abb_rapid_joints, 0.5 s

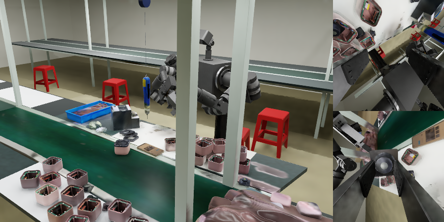R joints 145 -100 36 111 39 -83 -93, 337 48 270, 30 80 -53, 16 -59 -79, 30. L joints -154 -85 109 -60 -83 122 -55, 399 214 267, -44 -64 -62, 25 -76 61, 67. Camera 1340 1479 853, -53 -78 -34, -83 56 0
T_ROB_R: MoveAbsJ [145.2,-99.9,36.4,111.2,38.7,-82.7,-92.6], vmax, fine, tool0;
T_ROB_R: g_MoveTo 29.6;
T_ROB_L: MoveAbsJ [-154.3,-85.4,108.7,-60.0,-83.2,122.2,-55.1], vmax, fine, tool0;
T_ROB_L: g_MoveTo 66.8;

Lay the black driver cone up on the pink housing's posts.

T_ROB_R: MoveAbsJ [142.4,-100.2,36.4,112.8,31.3,-78.1,-86.3], vmax, fine, tool0;
T_ROB_R: g_MoveTo 14.7;
T_ROB_L: MoveAbsJ [-150.5,-85.5,105.0,-59.5,-87.2,120.4,-60.5], vmax, fine, tool0;
T_ROB_L: g_MoveTo 66.3;
